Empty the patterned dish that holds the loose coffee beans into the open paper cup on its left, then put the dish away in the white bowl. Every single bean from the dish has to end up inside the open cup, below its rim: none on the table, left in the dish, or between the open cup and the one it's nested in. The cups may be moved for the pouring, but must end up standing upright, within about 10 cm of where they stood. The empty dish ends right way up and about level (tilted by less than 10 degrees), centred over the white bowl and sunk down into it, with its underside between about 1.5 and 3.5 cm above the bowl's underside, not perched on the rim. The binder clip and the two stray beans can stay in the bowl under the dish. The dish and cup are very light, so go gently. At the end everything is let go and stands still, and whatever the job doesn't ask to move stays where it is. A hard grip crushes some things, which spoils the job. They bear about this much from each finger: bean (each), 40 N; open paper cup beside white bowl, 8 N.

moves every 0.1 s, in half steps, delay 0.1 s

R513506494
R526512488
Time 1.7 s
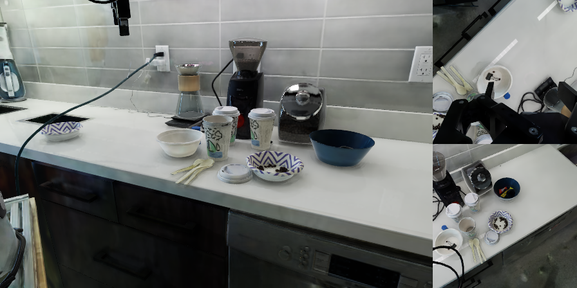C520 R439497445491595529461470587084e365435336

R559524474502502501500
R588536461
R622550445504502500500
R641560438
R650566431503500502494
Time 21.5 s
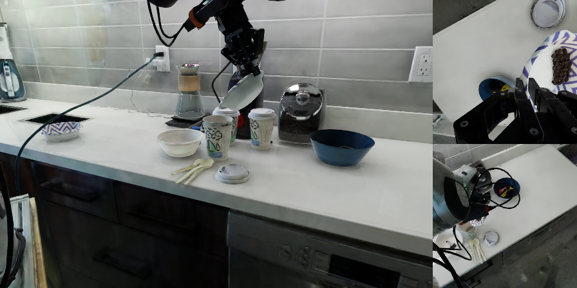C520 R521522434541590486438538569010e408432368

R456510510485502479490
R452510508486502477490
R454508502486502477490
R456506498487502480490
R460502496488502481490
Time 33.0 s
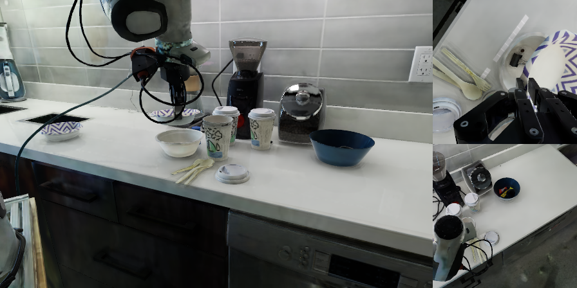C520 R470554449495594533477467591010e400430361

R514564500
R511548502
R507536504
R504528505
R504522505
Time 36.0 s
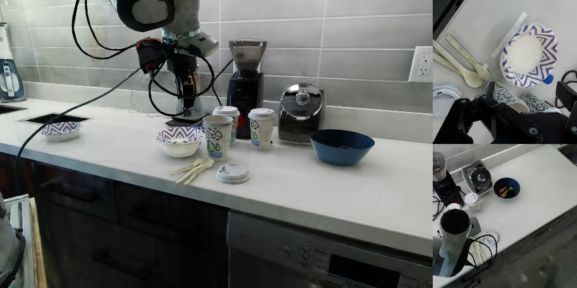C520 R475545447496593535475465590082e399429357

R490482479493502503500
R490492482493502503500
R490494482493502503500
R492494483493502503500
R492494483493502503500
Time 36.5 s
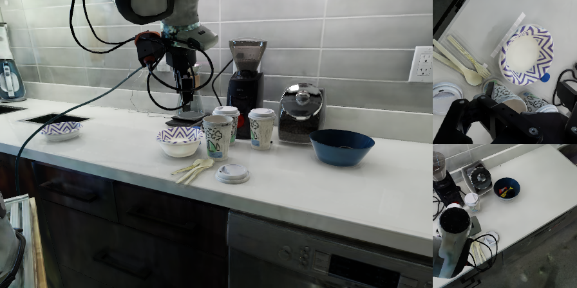C520 R475543446496593535475465590083e397429355

R492492486495502504500
R494492491
R495494497
hold
hold
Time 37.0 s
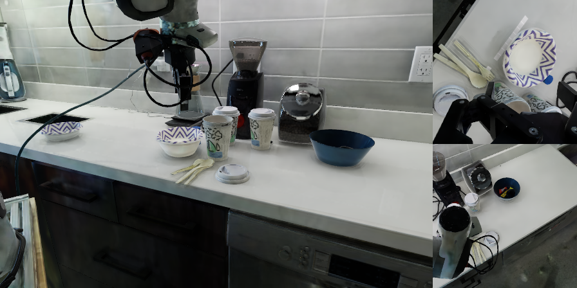C520 R474542444494594533476466591083e396429354

hold
hold
hold
hold
hold
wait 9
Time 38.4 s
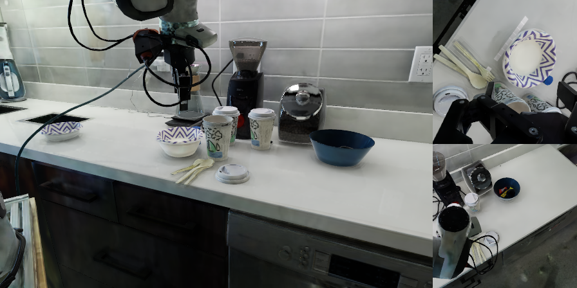C520 R473542444494594533476467591083e396429354

hold
hold
hold
hold
hold
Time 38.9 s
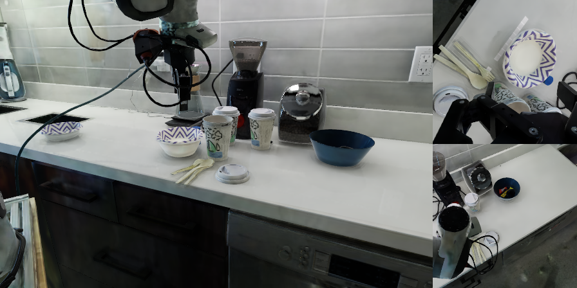C520 R473542444494594533476467591083e396429354

hold
hold
hold
hold
hold
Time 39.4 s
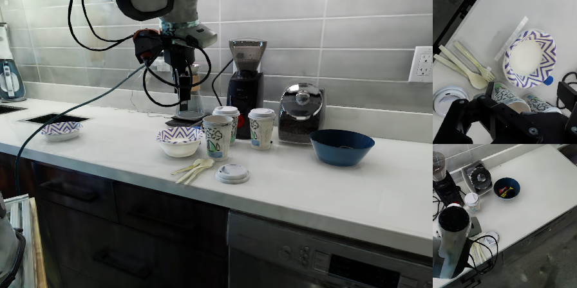C520 R473542444494594533476467591083e396429354

done
